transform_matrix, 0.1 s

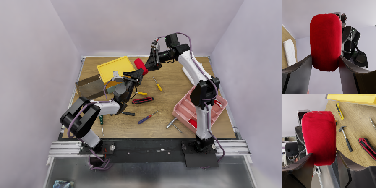R 409 10 262, -3 93 -36, 36 -33 -87, 41. L 386 38 257, 93 -33 19, -20 1 98, 47. Camera -111 44 854, 50 -1 -87, -1 -100 0
right matrix: 0.934 0.356 -0.025 0.409 0.151 -0.329 0.932 0.010 0.324 -0.875 -0.361 0.262; gripper: 0.041
left matrix: 0.320 -0.199 0.926 0.386 0.945 0.006 -0.326 0.038 0.060 0.980 0.190 0.257; gripper: 0.047

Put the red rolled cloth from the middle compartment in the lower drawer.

right matrix: 0.941 0.335 -0.042 0.403 0.160 -0.332 0.930 -0.017 0.297 -0.882 -0.366 0.269; gripper: 0.042
left matrix: 0.353 -0.199 0.914 0.381 0.933 0.003 -0.360 0.032 0.068 0.980 0.186 0.252; gripper: 0.002
